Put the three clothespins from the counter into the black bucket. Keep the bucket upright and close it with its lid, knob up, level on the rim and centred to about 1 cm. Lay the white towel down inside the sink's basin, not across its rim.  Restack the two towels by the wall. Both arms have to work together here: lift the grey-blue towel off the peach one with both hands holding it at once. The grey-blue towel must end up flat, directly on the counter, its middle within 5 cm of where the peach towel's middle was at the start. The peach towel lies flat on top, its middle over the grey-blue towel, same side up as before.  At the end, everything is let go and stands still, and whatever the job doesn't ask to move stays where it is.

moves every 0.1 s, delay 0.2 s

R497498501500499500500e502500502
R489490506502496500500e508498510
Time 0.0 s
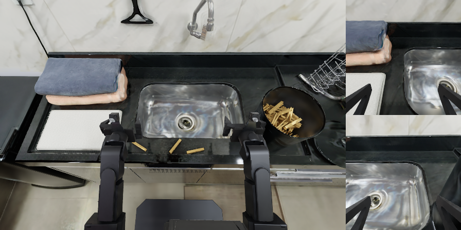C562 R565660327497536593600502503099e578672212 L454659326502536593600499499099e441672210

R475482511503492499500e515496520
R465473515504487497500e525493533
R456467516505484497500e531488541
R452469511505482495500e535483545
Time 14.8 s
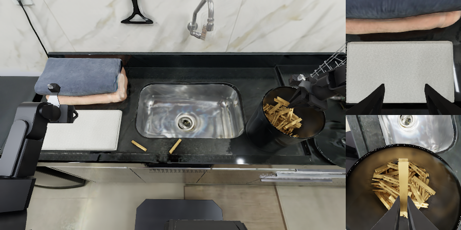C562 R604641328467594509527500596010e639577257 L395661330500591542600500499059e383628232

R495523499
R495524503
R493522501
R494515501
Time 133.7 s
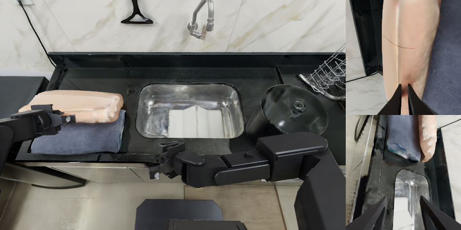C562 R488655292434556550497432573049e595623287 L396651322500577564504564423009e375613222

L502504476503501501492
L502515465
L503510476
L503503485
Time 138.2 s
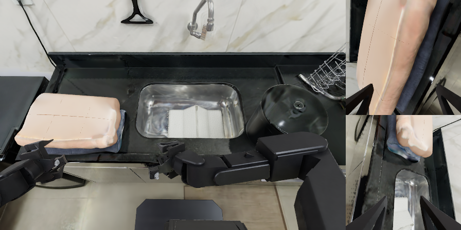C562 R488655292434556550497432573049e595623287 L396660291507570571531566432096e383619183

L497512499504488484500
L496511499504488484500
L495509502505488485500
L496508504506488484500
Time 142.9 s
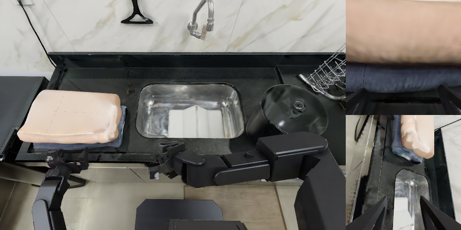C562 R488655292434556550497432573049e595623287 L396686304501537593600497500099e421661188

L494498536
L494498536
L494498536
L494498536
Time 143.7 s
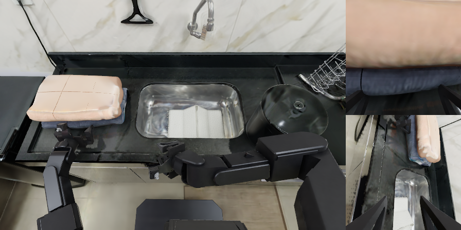C562 R488655292434556550497432573049e595623287 L395686331502537593600498499099e417663213

L493500535
L493500534
L493500534
L493500533
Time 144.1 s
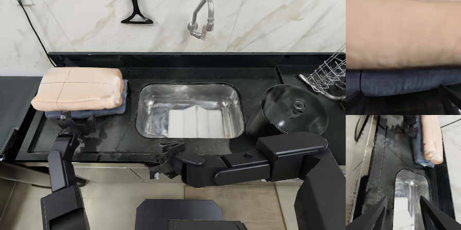C562 R488655292434556550497432573049e595623287 L395686345502537593600498499099e415660227

L492500532
L493500527
L493500523
L494500516
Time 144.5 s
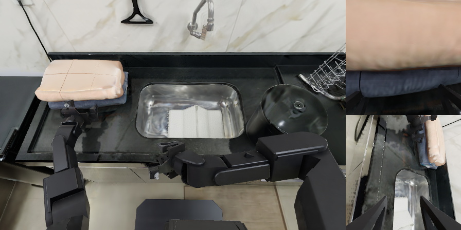C562 R488655292434556550497432573049e595623287 L394687358502537593600498499099e414656240

L494500512
L495500505
L495499501
L495494489
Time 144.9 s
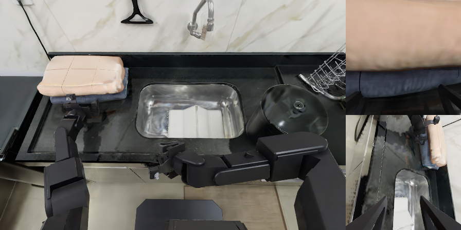C562 R488655292434556550497432573049e595623287 L394687364502537593600498499099e413653247

L495488479
L495475464502500502500
L492467454502499502500
L491460456503499503500
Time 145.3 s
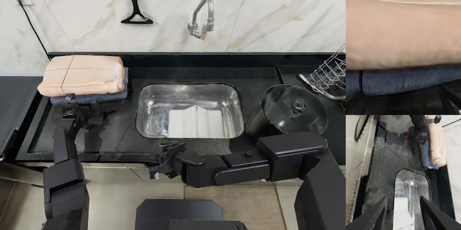C562 R488655292434556550497432573049e595623287 L395685361503539592600497498099e413655243

L491456464504499504500
L494465476504499504500
L494477482503499503500
L495490488
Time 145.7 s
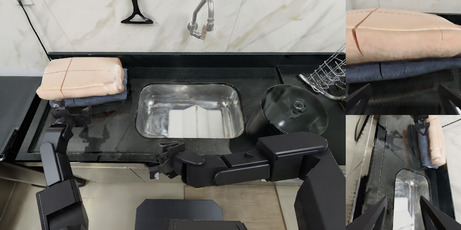C562 R488655292434556550497432573049e595623287 L394673347502538592600498498099e414659229

L494496491
L494499493
L493500493
L493500493
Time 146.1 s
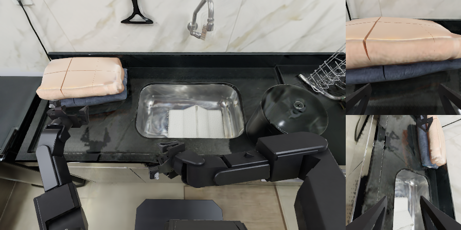C562 R488655292434556550497432573049e595623287 L394669345502537593600499498099e414660226

L495500495
L497498497
L497498499
L498499499
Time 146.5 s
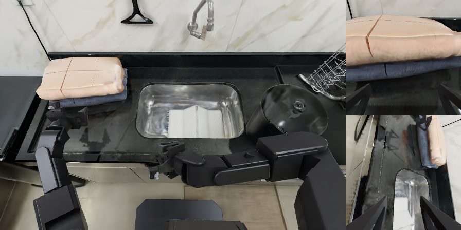C562 R488655292434556550497432573049e595623287 L393669343501537593600499499099e414660225

L498501499
hold
hold
hold
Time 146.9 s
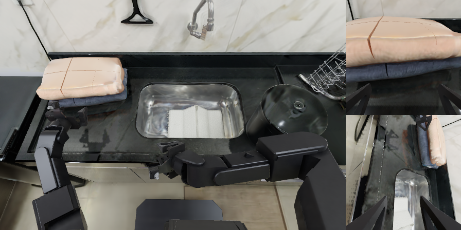C562 R488655292434556550497432573049e595623287 L393669343501537593600500499099e414660225

L498495502498499500460
L497490505497498499460
L495471515496496499466
L493458522494494499486
L491442535496494500500
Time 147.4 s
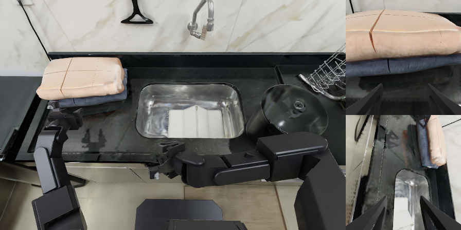C562 R488655292434556550497432573049e595623287 L391671342499545589600499502058e413659227

L489445539493494500500
L489463540492495499500
L489480540492495499500
L489496532490495498500
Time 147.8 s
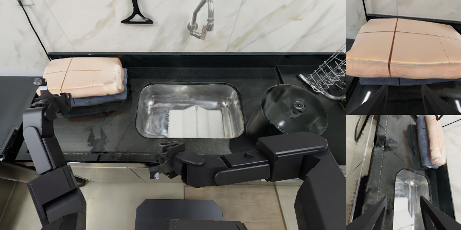C562 R488655292434556550497432573049e595623287 L385653352490555583599498513050e411654241

L492500531492497498500
L492499529494498499500
L493500525494498499500
L494500521495498499500
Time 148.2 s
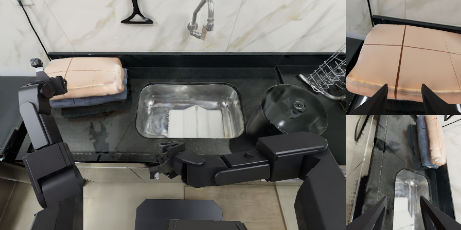C562 R488655292434556550497432573049e595623287 L380650364485564576598499520050e409645256

L498500514
L499501512
L499501512498500501500
L499499513
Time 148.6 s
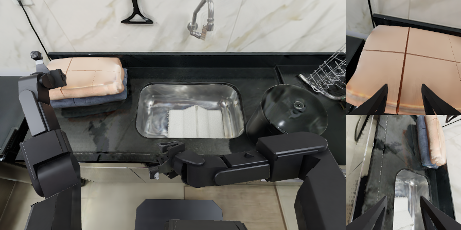C562 R488655292434556550497432573049e595623287 L378651370484567572597498523050e409639263

L500496513
L499498511
L500499509498500500500
L501499509
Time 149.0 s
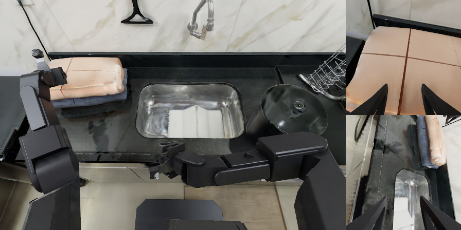C562 R488655292434556550497432573049e595623287 L377651373484568571597499523050e408636266

L501498510
L501498507
L501497505
L502495505
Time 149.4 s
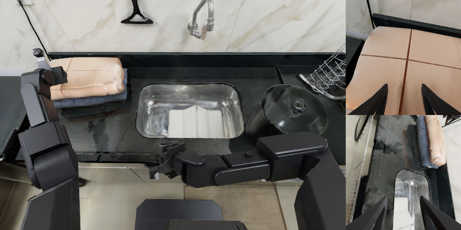C562 R488655292434556550497432573049e595623287 L376653375484569570597498524050e408634268

L502495505
L502494505
L502494505
L502495504
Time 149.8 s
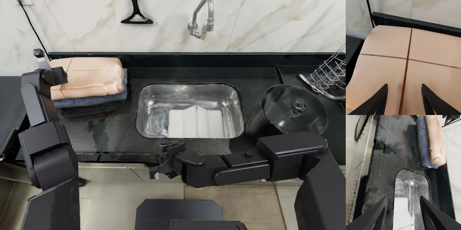C562 R488655292434556550497432573049e595623287 L376653375484570570597499524050e408634268

L501499502
hold
hold
hold
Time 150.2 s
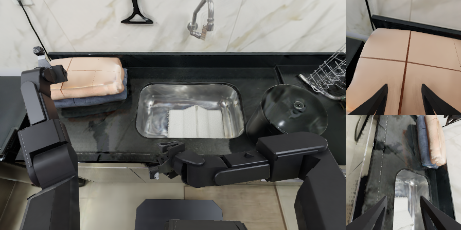C562 R488655292434556550497432573050e595623287 L376652376484569570597499524050e408633269

hold
L500501500
L500503500
L500507500
L501510499
L501510499
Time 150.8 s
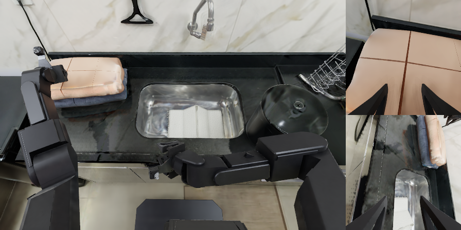C562 R488655292434556550497432573050e595623287 L376652377484569571597499523050e408633269

L501511498
L502513498
L502513498
L502514498
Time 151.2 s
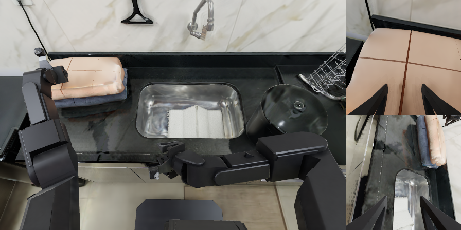C562 R488655292434556550497432573050e595623287 L376653377483569571597499524050e408633269

L502514498
L503513498
L503514498
L503515498
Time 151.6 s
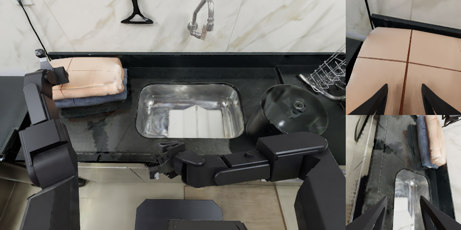C562 R488655292434556550497432573050e595623287 L376655377483568571597499524050e408633269

L502515497
L502516496
L502517496
L503517496
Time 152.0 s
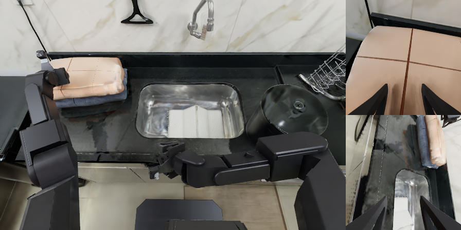C562 R488655292434556550497432573050e595623287 L375657377483568572597499524050e408633269

L503518496
L503519496
L503519495
L503518495
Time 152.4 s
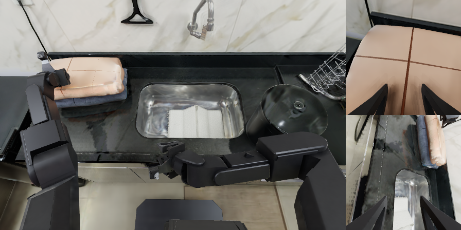C562 R488655292434556550497432573050e595623287 L375658378483567572597499524050e408633269

L502517495
L503516495
L503514495
L503510495
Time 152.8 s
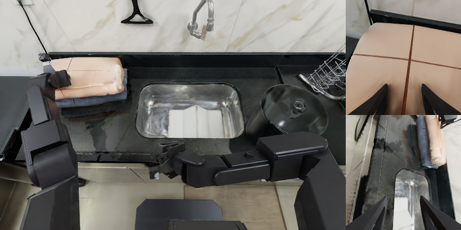C562 R488655292434556550497432573050e595623287 L375660378483567572597499524050e408633269

L503507495
L503503495
L502501496
L502498497
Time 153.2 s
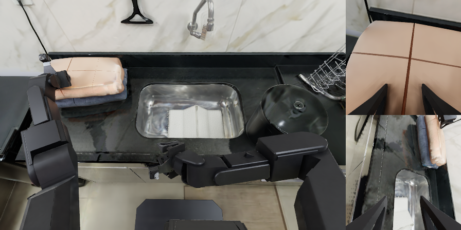C562 R488655292434556550497432573050e595623287 L375661377483569571597499524050e408633269

L502497497
L502495497
L502495497
L502496498
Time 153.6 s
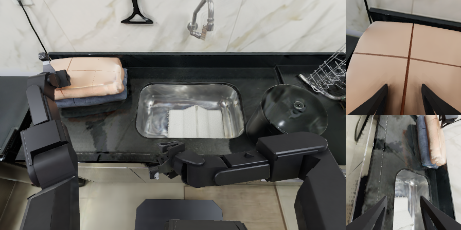C562 R488655292434556550497432573050e595623287 L375659377483569570597500524050e408633269

L502496497
L502499497
L502497497
L503498495
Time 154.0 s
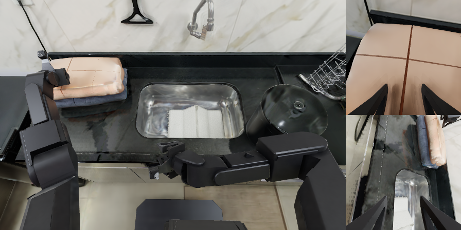C562 R488655292434556550497432573050e595623287 L376656377483570570597501523050e408633269

L503497494
L502497494
L502498493
L502497494
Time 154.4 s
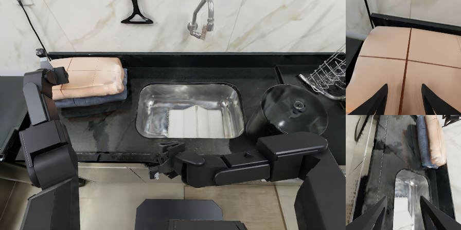C562 R488655292434556550497432573050e595623287 L376654376483569570597501523050e408633268

L502497494
L502497493
L502498493
L501498493
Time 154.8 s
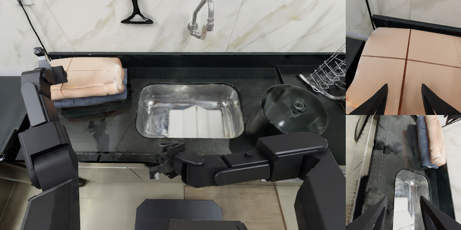C562 R488655292434556550497432573050e595623287 L377651375483570570597501523050e408634268

L502498493
L502497493
L502497493
L501499494
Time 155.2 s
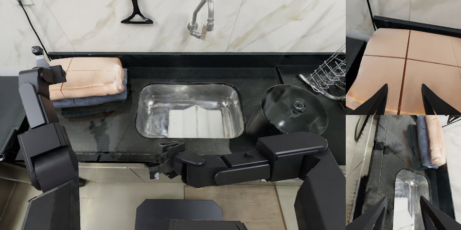C562 R488655292434556550497432573050e595623287 L377649373483570570597501523050e408635267

L502501493
L503503491
L503503489
L503502489
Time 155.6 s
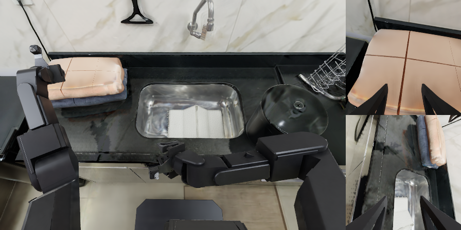C562 R488655292434556550497432573050e595623287 L378647372483569570597501523050e408636266

L503501490
L503501490
L503502490
L503502489
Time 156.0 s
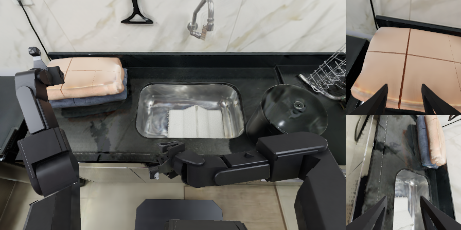C562 R488655292434556550497432573050e595623287 L378646369482569570597501523050e408638264

L504502489
L504502490
L505502490
L506503490
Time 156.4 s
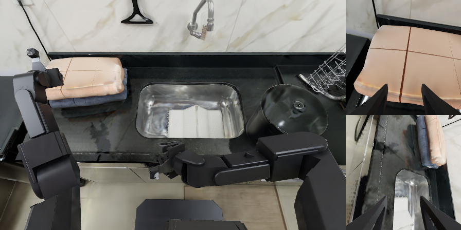C562 R488655292434556550497432573050e595623287 L378645366482569570597502524050e408640262

L506503490
L507503490
L506503491
L506504491
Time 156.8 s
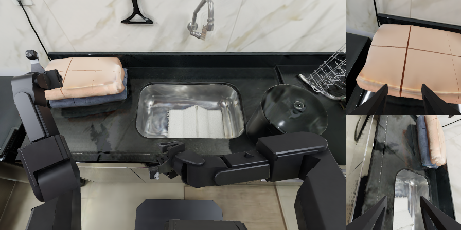C562 R488655292434556550497432573050e595623287 L379644363482569570597502524050e408642260

L506505491
L507506490
L507505490
L507505490
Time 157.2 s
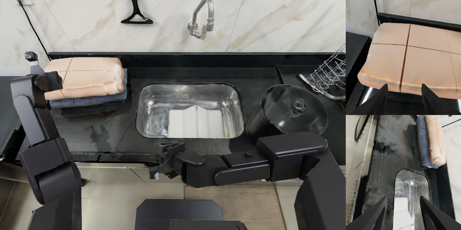C562 R488655292434556550497432573050e595623287 L380644361482569570597502524050e408643258

L506504490
L507505489
L506505489
L507505489
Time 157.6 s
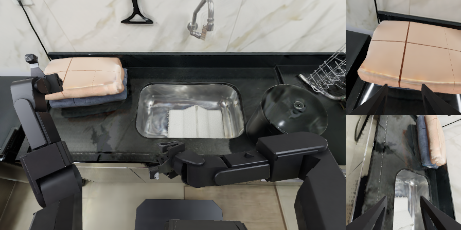C562 R488655292434556550497432573050e595623287 L381644358482569570597502524050e409645256

L506504489
L506504490
L506505490
L506505489
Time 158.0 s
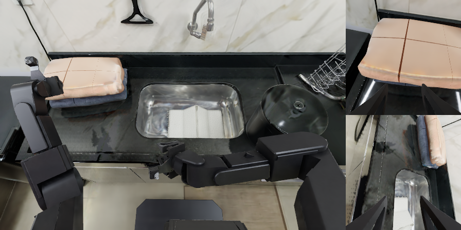C562 R488655292434556550497432573050e595623287 L382644355482569570597502524050e409647253

L507505489
L505505491
L505504491e498505488
L506505489e498505487
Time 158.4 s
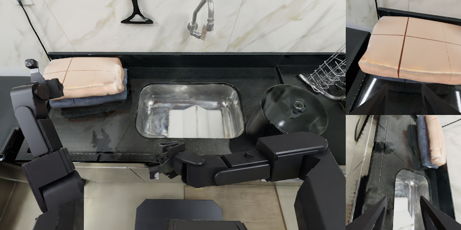C562 R488655292434556550497432573050e595623287 L383644353482569570597502524050e410648251

L505506488
L504504489
L504502489
L504502488
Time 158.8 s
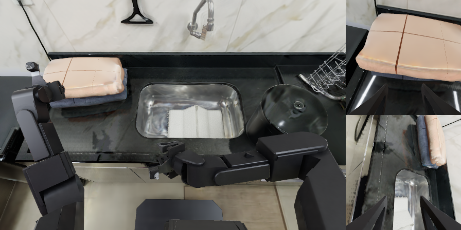C562 R488655292434556550497432573050e595623287 L385645350483569570597500524050e410650249

L504503488
L504503488
L504503488e496503485
L502503491e495502487
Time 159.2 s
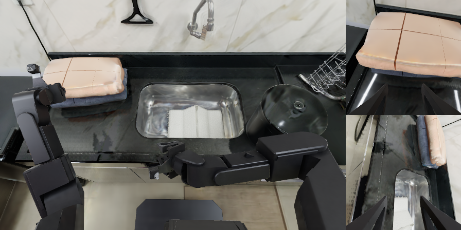C562 R488655292434556550497432573050e595623287 L386645348483569570597501523050e410651247

L500503493
L501502496
L502502496
L502502496
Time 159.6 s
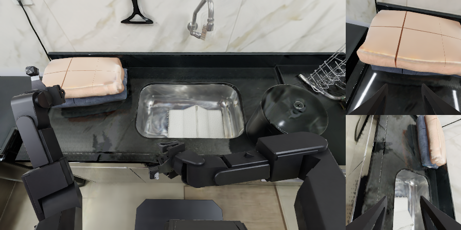C562 R488655292434556550497432573050e595623287 L386645346483569570597499524050e409651245

L502502496
L502503497
L501502498
hold
hold
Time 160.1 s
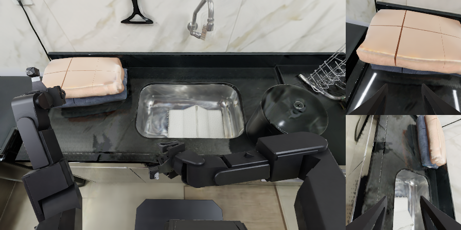C562 R488655292434556550497432573050e595623287 L387646345483569570597500524050e409651244

hold
hold
hold
hold
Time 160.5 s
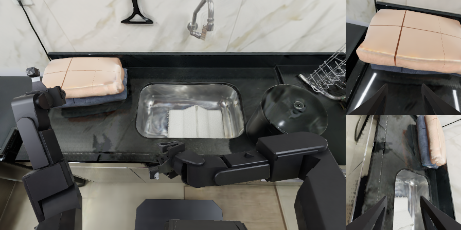C562 R488655292434556550497432573050e595623287 L387646345483569570597500524050e409652244

hold
hold
hold
hold
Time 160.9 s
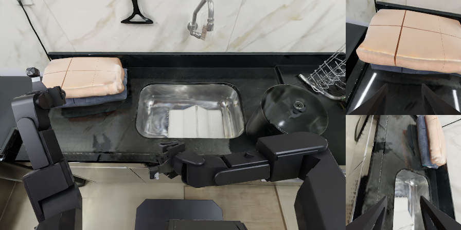C562 R488655292434556550497432573050e595623287 L387646345483569570597500524050e409652244

hold
hold
hold
hold
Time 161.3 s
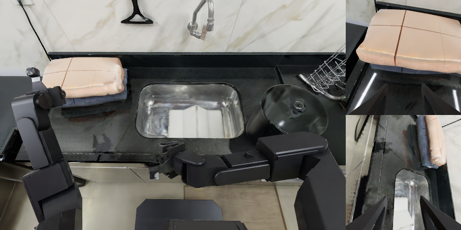C562 R488655292434556550497432573050e595623287 L387646345483569570597500524050e409652244

done
